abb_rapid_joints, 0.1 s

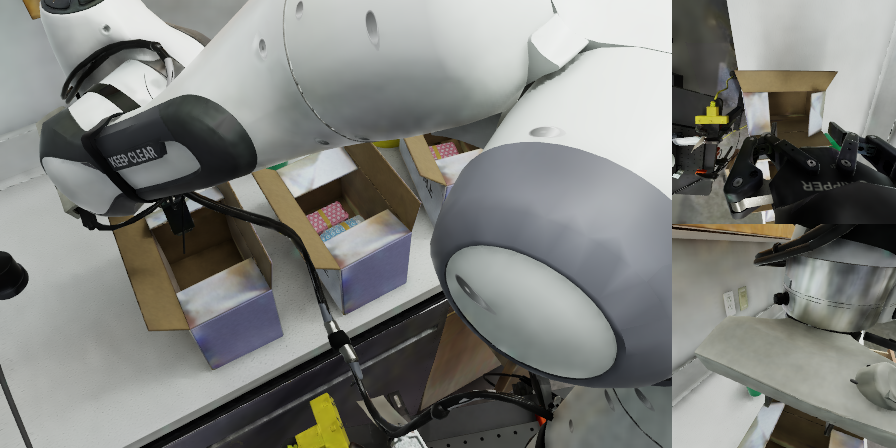R joints 28 3 13 -121 -5 130 117, 442 377 449, 11 3 -99, 95 30 12, 88. Camera -76 219 1060, 59 -7 -81, -17 -98 -4
MoveAbsJ [28.0,3.3,13.5,-121.0,-4.9,130.4,117.1], vmax, fine, tool0;
g_MoveTo 88.2;

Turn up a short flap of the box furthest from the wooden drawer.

MoveAbsJ [27.7,3.9,13.3,-122.3,-6.2,134.8,115.6], vmax, fine, tool0;
g_MoveTo 88.0;
